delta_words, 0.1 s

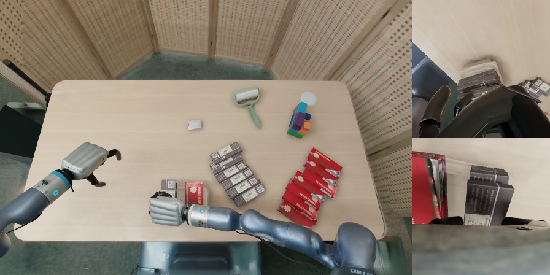R -128 773 62, -6 98 17, -99 -3 -16, 47, tips -19 93 120, -37 131 137, -41 83 88, -49 72 69, -62 80 53. L -300 686 154, 43 88 -19, 41 0 91, 75, tips 17 77 131, 31 139 140, 31 77 82, 45 70 68, 61 81 61. Camera 897, 0 93 36, 100 0 0

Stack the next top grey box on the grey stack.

R left 4 down 13 near 5 tipnear 1 tipleft 1 close 19t500499501 L right 0 open 7i500500500
